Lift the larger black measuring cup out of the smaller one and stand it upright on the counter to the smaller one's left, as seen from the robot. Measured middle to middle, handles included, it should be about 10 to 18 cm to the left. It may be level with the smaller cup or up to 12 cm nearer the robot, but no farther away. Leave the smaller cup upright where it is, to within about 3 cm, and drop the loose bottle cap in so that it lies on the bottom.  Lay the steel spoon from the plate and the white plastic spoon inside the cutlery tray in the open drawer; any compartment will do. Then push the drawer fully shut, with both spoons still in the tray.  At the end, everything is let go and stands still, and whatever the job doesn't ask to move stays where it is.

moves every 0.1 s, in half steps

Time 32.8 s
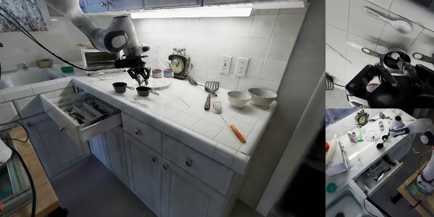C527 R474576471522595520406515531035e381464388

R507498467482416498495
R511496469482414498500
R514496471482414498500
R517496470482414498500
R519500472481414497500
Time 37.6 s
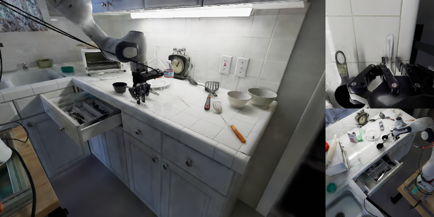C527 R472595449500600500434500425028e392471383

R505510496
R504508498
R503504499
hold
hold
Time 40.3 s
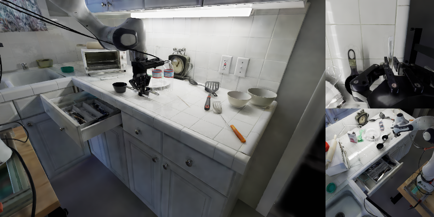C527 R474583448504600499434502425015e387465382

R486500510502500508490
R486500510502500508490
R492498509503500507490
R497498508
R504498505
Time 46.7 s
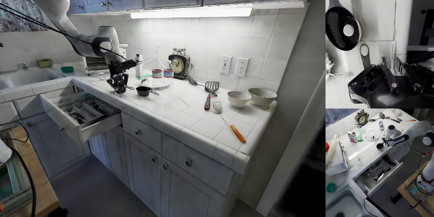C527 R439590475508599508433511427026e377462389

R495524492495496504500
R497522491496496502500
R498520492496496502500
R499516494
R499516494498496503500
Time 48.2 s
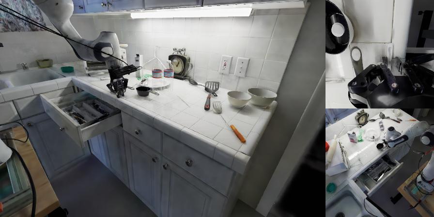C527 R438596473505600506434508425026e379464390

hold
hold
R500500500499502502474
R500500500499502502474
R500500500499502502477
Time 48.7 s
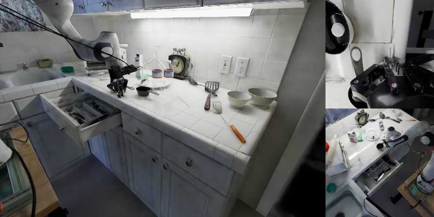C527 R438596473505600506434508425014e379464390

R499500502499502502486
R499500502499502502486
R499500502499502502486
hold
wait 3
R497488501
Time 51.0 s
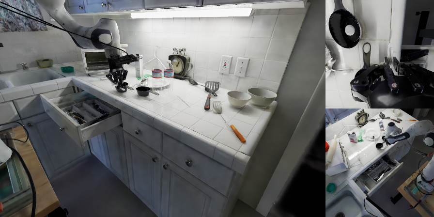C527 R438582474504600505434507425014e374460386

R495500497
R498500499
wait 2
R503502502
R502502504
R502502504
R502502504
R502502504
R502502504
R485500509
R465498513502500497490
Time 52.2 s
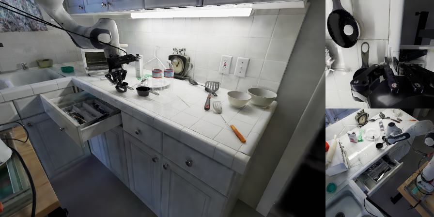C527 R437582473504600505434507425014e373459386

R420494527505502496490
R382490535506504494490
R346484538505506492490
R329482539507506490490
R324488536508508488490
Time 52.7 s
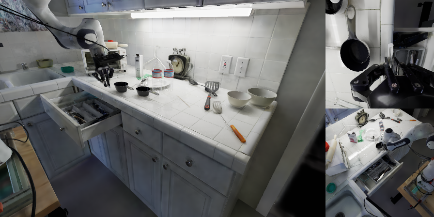C527 R413582483506599509434511426014e365456386

R329496532508508488490
R337516530506506487490
R344530530505506489490
R352554533505506489490
R357572536505506492490
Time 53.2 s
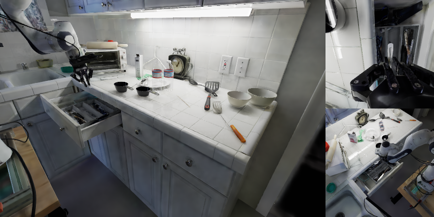C527 R381586489512598513432517428014e356454389

R380598541506504494490
R401622545505504496490
R447642544504504498490
R483654548
R512654551
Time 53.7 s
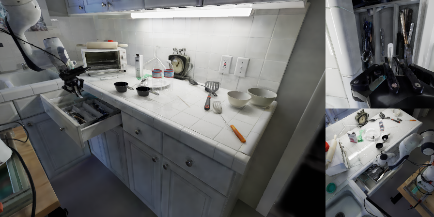C527 R365606494514598515432520430014e359462402

R527654554
R528634549
R522614543
R515594539
R513584535502500494490
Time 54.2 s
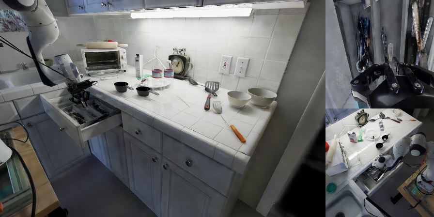C527 R368627497512598514431519430014e363476417

R511574531502500494490
R510568528502500494490
R509550523503498495490
R510534521503498495490
R510522518503498495514
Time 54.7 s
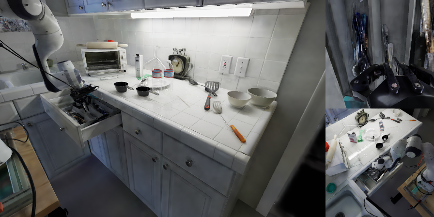C527 R368635499512598514431519430014e364482422

R508514517502498494507
R506512516502500494507
R507512514502500494500
R505512510
R505510508
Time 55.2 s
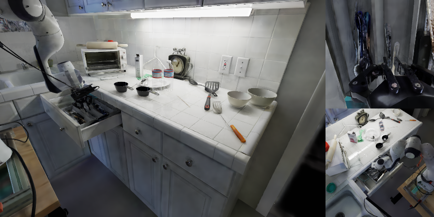C527 R369636501514598515431521431021e363483423

R502506504
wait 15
R499484494
R497466493
R492434487
R488402482
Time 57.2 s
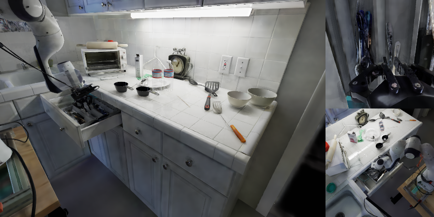C527 R369635502515598515431522431021e362482422

R477356473
R471324460
R469304449
R471298438496496499500
R493308438496494499500
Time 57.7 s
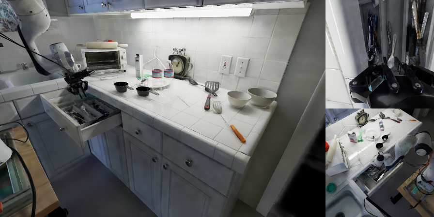C527 R366607502515598516430522432021e360466408

R511322440496494499500
R534358448499518502500
R547388457504544505500
R558418469507560507500
R566436479508570510500
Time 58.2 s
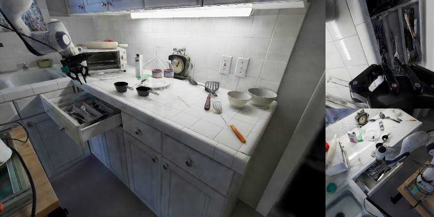C527 R375584499516597516417522450021e355456392

R580448490510576511500
R593452504511578512500
R601456513511578512500
R603460517511578512500
R602470523512578515505
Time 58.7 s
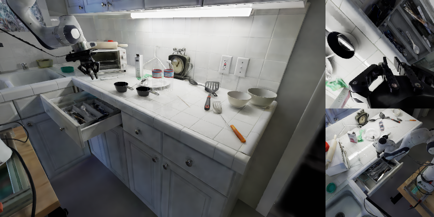C527 R395576500519597516402519499021e357456391

R600478530512580515505
R605488533512578515500
R612492537512578515500
R620498540512578518500
R625502543512578518500
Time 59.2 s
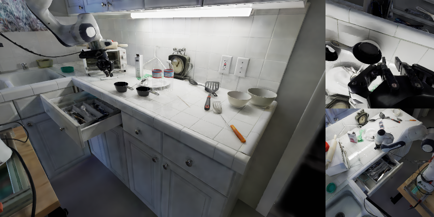C527 R419574505520597515413511549025e364460397

R628508545513578516500
R630512549513578516500
R623518549513578516500
R619522552513578516500
R594542547506560516500
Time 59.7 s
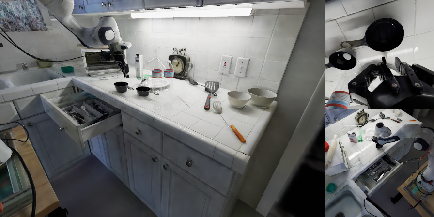C527 R445577510521597513448500585025e374471406

R570562543502544516500
R535566535497524515500
R512560529497512512500
R499534523498506511500
R492508519500502507500
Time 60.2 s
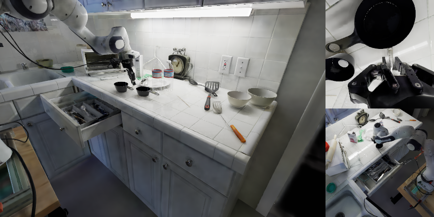C527 R453590513518598508460499592025e380483413

R490490515500502507500
R490484512501502506500
R486484510501500506500
R486486510501500506500
R486490507
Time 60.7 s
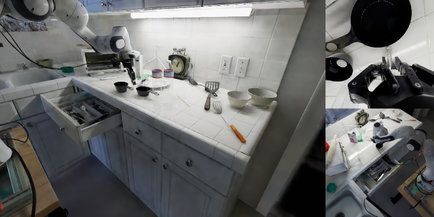C527 R452589514517598508462499592025e380484414

R490492505
R494496501
hold
hold
hold
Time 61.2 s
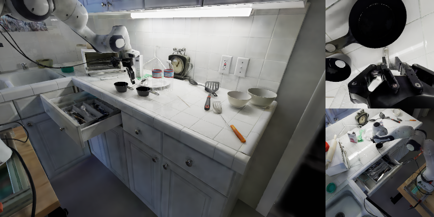C527 R451589515516598509461498592025e380484414

hold
hold
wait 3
R501512496499496502500
R502520494498494503500
R501522496498494503500
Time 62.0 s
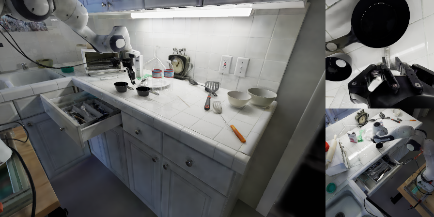C527 R452589514515599508459499591025e380484414

R499528497498494503500
R497528501498494503500
R498528503
R499526504499496502500
R500526507
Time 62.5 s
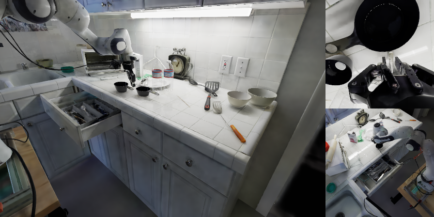C527 R451593512514599506457500590025e381485415

R500526507499498502500
R501520510
R502516511
R504510512
R504506512
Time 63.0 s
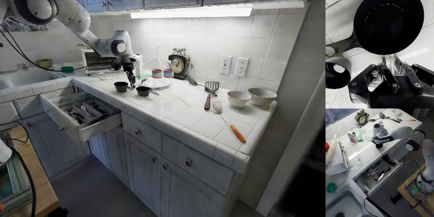C527 R451595512513599505456501590025e382487415

R504506512
R502506511
R501506510
R500506507
R499504504
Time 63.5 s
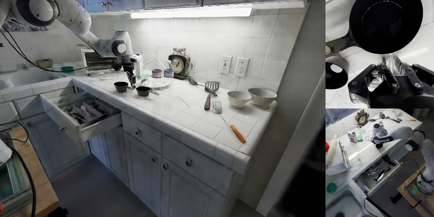C527 R451596513513599506456500590025e382488416

hold
hold
hold
hold
R501498498500500500474
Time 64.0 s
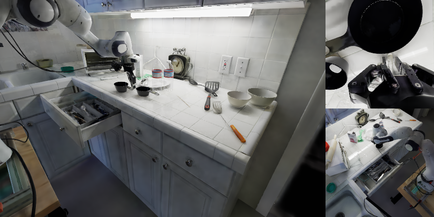C527 R451596514512599506456500590024e382488416

R501498498500500500474
R501498498500500500477
R499500497498500499486
R499500497498500499487
R499500497498500499487
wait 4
R498486499
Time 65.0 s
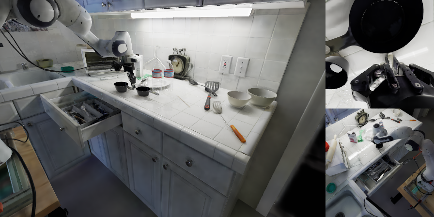C527 R452596513513599506456500590013e382488416

R498474499
R500444500
R497418501
R497410501
R496412499
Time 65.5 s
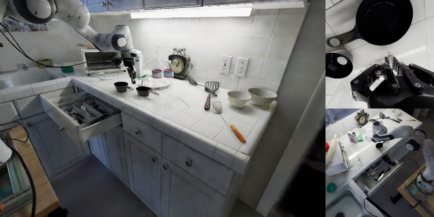C527 R452587514513599505456501590013e382485415

R494442498
R492468497
R491488499
R493496500
R493498500
R493498500
R493498500
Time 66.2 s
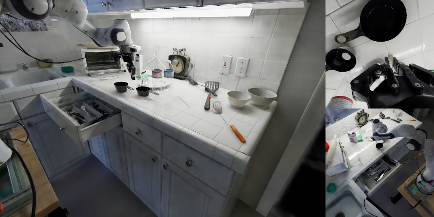C527 R452581513513599505456501590013e381483413

R494498498
R497498498
R497498498
R497498498
R498498496
R499498497
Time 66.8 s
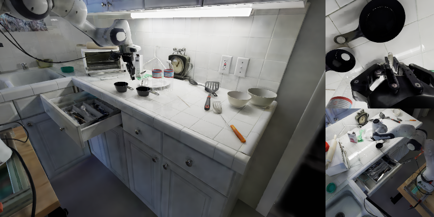C527 R451581514513599505456501590013e380483413

hold
hold
hold
hold
hold
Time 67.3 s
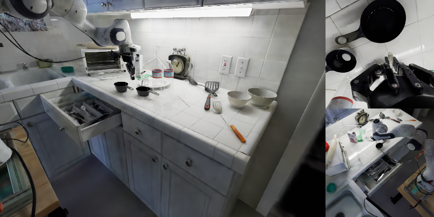C527 R451581513513599505456501590013e380482413

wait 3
R487488494500490500490
R474476485498482499490
R442462465495464497490
R415452447491450496490
R387464428487436494490
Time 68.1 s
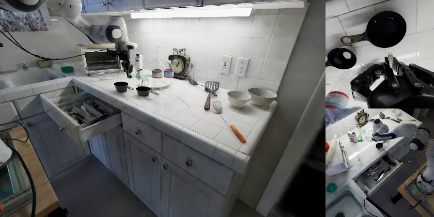C527 R445577510512599506440503580013e376476409

R372480414485426490490
R364498404483420489490
R360510399483416486490
R363514399483416486490
R366514401484414487490
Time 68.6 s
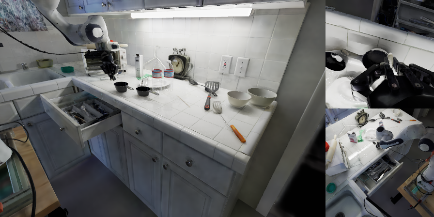C527 R420578496515599503410512541013e365461397

R376514407484414487490
R388514415485414486490
R399518424485416486490
R403522432487416487490
R415532444487416487490
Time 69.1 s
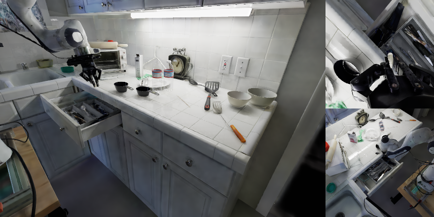C527 R399584481518598502402519488013e356454388

R424540452487414487490
R440550468487414487490
R454556479486414488490
R470572495488424490490
R478586507489434491490
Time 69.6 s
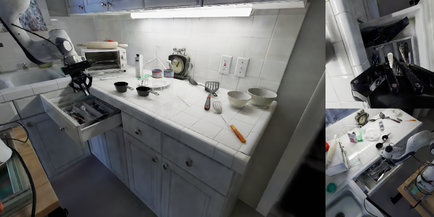C527 R388595473524597504423521440013e355454388

R494612524494456494490
R506634535497474498490
R518644545500490500490
R528648556
R526630560
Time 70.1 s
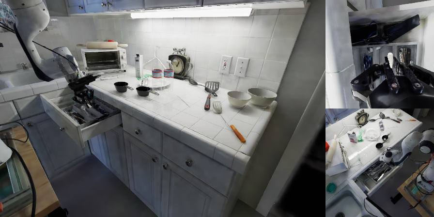C527 R388616473523597504432519429013e363462401

R522612557
R517596554
R515584550
R513574546505498496490
R513570542
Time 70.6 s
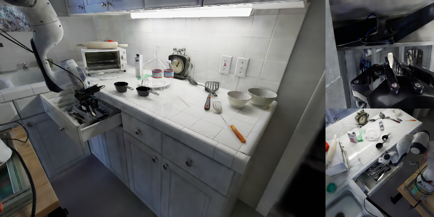C527 R390631476523597503432519429013e367473413

R511552538
R508536536
R506522535504500498514
R507514533504500498508
R505510532504500498508
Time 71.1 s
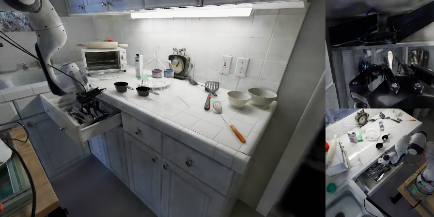C527 R391635477524597504432519429020e368477416

R505510529
R502512523
R499512516
R497508508
R498502503
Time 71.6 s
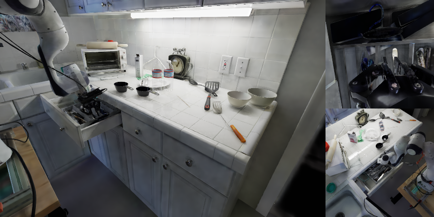C527 R392637480524597505433521429021e368479418

hold
R501496498
R501496496
R502496494
R503496495
R503496495
R502496494
R501496496
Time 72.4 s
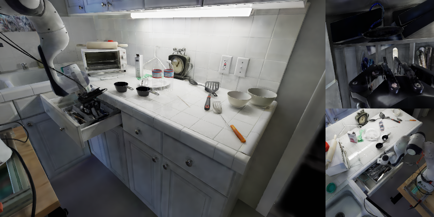C527 R392637481524597505432521429021e368479418

R499496497
R499496497
R499496497
R499496497
R499496497
R499496497
R499496497
R498498496
R498500496
hold
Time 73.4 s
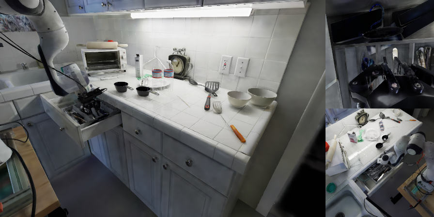C527 R392636480524597505432521429021e368479417

hold
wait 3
R496482499
R491464499
R483432496502502501500
R478404493502506501500
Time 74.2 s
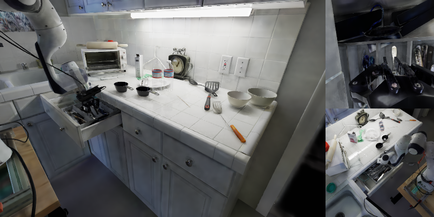C527 R390632481525597506432521429021e367475414

R468370486503514502500
R460346481505520503500
R440348471506528506500
R426360459507532507500
R407398449512548510495
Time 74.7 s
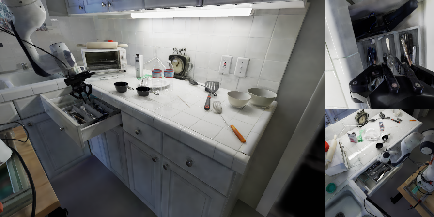C527 R381607480523597507422523442020e359460398

R397430442517562511495
R383464438520574513492
R370482439522580514495
R360492444525582516493
R356494447527584517500
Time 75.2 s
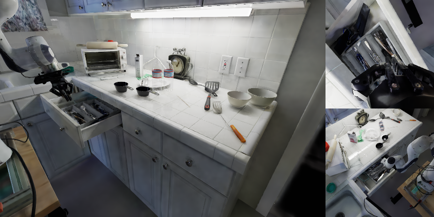C527 R359601468520598508404522484009e348452387

R358494450528584516493
R360494451530584517495
R378508461530584517493
R395526470530582517500
R431562486527580517500
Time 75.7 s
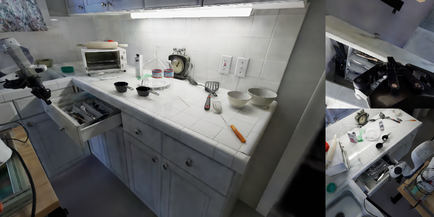C527 R336603459520597515407513535000e342450383

R454594501526578519500
R469604511521566519500e529556631
R480608520516558520500e527564637
R483590527509542515500e521556619
R483570527503528514500
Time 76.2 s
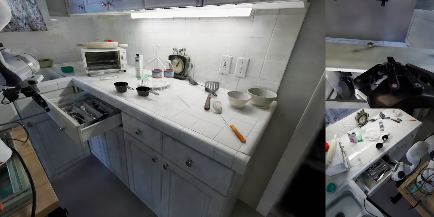C527 R334614457520596520422504563000e345455393

R481546526501514510500
R484528525502508508500
R485518523502504508500
R487514520500504507500
R486512517500502507500
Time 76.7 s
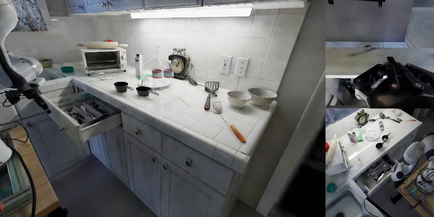C527 R333617458519596520425501566000e345457398

R488512514
R490512508
R495508504
R497504501
hold
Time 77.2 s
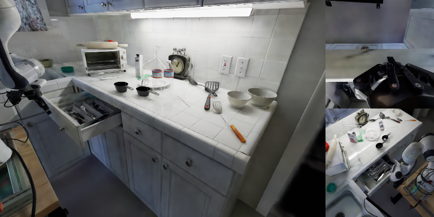C527 R332619460517597519425500566000e345459401

hold
R500496500
R501496498
R501496498
R501496498
R501496498
R501496498
R501496498
R509496508502500497500
R517496518505500496500
R526496529506500494500
R534496536507500493500
R539500542507500493500
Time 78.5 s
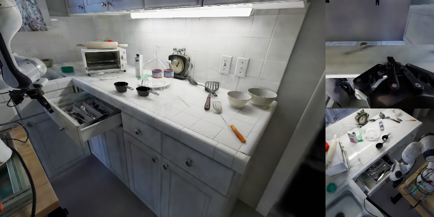C527 R334618463518596522425499566000e346459401

R543502545507500490500
R557508559510500488500
R575510580513500484500
R595510603516502479500
R609510619518504476500
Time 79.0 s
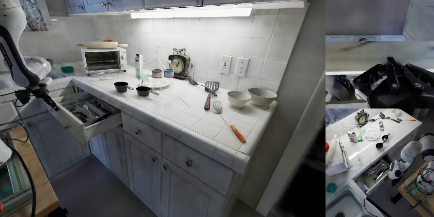C527 R339617468520594527425498566000e347460403

R616510626519504474500
R616510626521502475500
R615510623520502477500
R612510621520502477500
R612510618519504479500
